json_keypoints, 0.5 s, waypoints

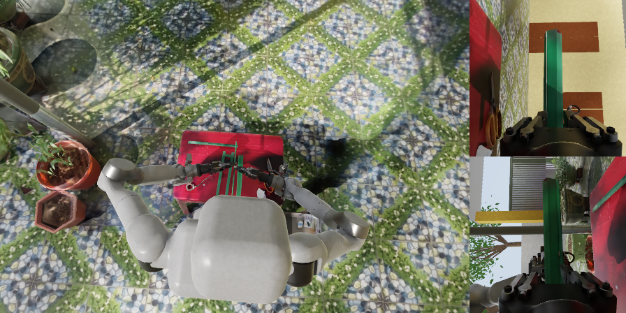R 382 -13 179, 26 97 -1, 0 -1 -100, 27. L 402 1 177, 25 -97 0, 0 0 100, 22. Camera 50 -19 1378, 31 2 -95, 8 -100 1
{"right": {"points": [350.6, -129.0, 179.8, 381.9, -13.0, 202.7, 381.9, -13.3, 155.6]}, "left": {"points": [371.8, 117.0, 177.5, 402.5, 0.9, 198.4, 402.3, 0.9, 156.3]}}

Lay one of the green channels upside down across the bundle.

{"right": {"points": [347.6, -154.9, 194.0, 378.5, -34.4, 201.3, 379.1, -49.5, 135.4]}, "left": {"points": [386.6, 164.8, 188.8, 418.3, 50.2, 169.3, 418.2, 55.2, 150.0]}}
